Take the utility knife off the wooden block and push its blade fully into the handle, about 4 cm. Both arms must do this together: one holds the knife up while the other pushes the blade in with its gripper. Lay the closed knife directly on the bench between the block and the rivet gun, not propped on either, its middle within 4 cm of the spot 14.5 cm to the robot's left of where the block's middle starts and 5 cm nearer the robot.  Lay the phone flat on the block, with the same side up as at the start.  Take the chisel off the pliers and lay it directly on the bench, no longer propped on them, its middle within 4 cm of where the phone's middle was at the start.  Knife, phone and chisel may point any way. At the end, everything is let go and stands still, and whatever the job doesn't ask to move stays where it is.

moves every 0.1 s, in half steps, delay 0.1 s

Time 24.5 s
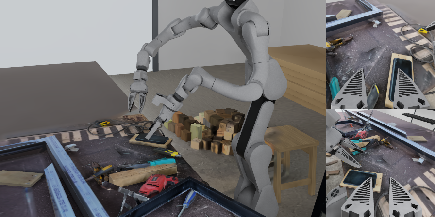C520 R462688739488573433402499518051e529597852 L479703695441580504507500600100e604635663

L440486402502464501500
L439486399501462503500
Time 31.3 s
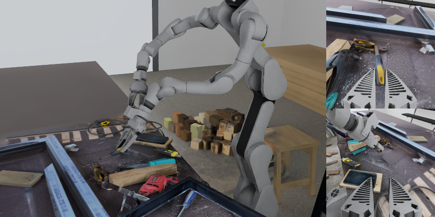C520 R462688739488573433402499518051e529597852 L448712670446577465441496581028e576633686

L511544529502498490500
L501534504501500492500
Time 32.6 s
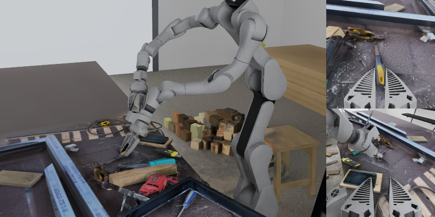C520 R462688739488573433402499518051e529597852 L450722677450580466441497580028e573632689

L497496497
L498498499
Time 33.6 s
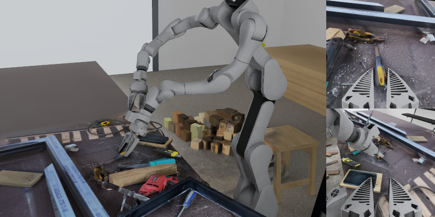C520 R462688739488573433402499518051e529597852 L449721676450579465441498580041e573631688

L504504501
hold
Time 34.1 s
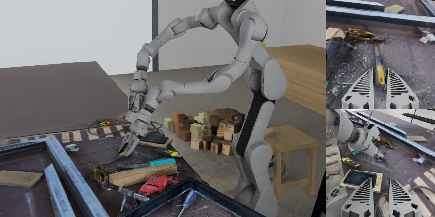C520 R462688739488573433402499518051e529597852 L450721676450579465440497580042e574632689

L523460519501500504500
L529444525501500509500
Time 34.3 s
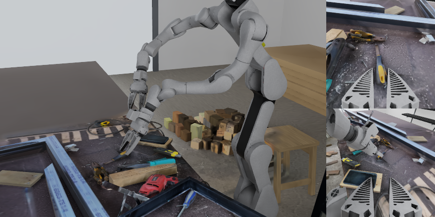C520 R462688739488573433402499518051e529597852 L451718677449579465440497580042e576633690

L533430527500500519500
L534422523499500527500
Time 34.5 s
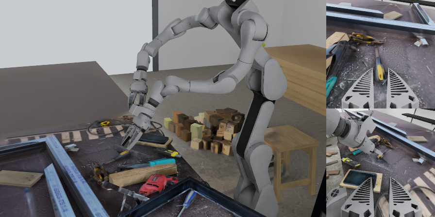C520 R462688739488573433402499518051e529597852 L453711680446576465441494580042e582636692

L531442513498500523500
L523462506498500516500
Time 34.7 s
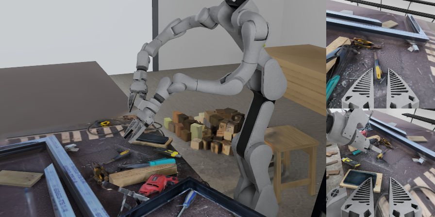C520 R462688739488573433402499518051e529597852 L456703682439571465442489580042e591638693

L513482500499500508500
L506496500
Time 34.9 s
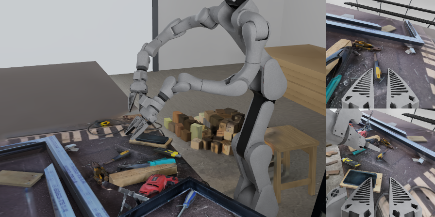C520 R462688739488573433402499518051e529597852 L458700683436568465442487580042e596639694

hold
hold
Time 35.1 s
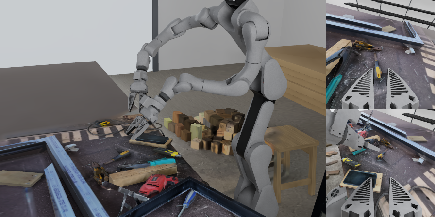C520 R462688739488573433402499518051e529597852 L458700683435567465442486580042e597640694

hold
hold
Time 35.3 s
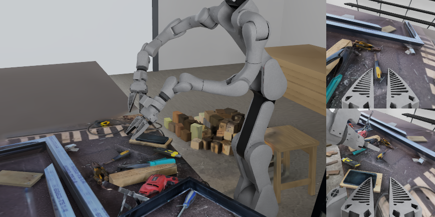C520 R462688739488573433402499518051e529597852 L458700683435567465442486580042e597640694

hold
hold
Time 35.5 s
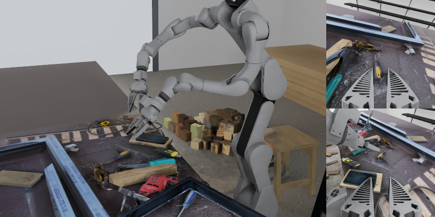C520 R462688739488573433402499518051e529597852 L458700683435567465442486580042e597640694

hold
hold
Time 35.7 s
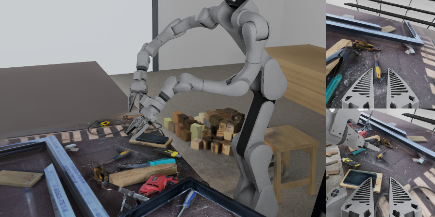C520 R462688739488573433402499518051e529597852 L458700683435567465442486580042e597640694

hold
hold
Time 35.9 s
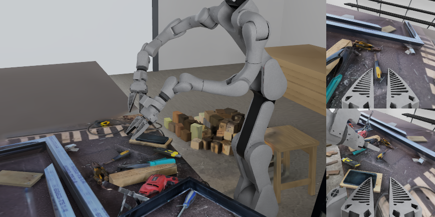C520 R462688739488573433402499518051e529597852 L458700683435567465442486580042e597640694

hold
hold
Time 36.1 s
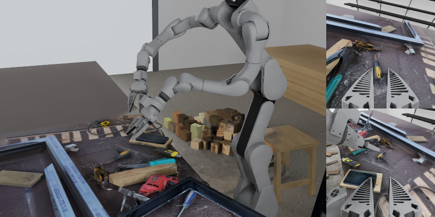C520 R462688739488573433402499518051e529597852 L458700683435567465442486580042e597640694

done
